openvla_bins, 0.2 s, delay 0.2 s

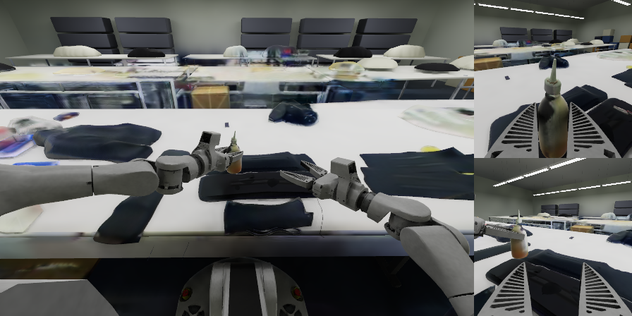R 207 39 702, -55 -30 78, 83 -30 47, 99. L -13 -25 767, 46 -19 87, 87 27 -40, 58. Base. Camera 576, 0 -84 -54

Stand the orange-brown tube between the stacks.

151 132 117 122 139 131 212 89 136 126 127 99 110 113 128 128 128
